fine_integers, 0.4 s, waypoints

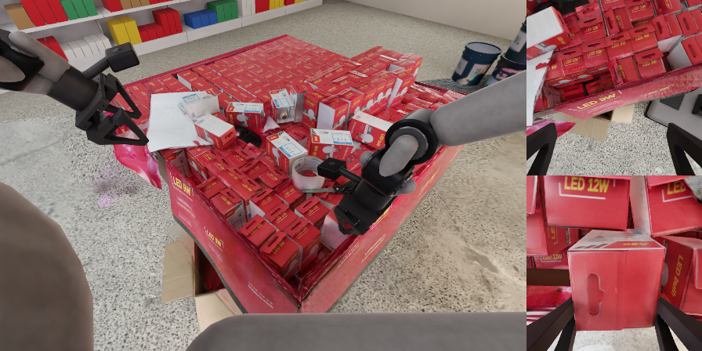R 371 -119 40, 9 10 -99, 69 -73 -1, 57. L 471 298 213, 25 -52 -82, -90 -43 -1, 89. Base. Camera 68 61 500, 69 1 -73, 0 -100 -1
37097,-11950,3992,-28587,-11379,-1930,5680,47058,29786,21293,23030,-14628,7325,8898,0,0,0

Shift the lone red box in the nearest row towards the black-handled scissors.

36998,-12307,3571,-28543,-11475,-1921,5468,47068,29797,21293,23034,-14634,7327,8897,0,-5,0
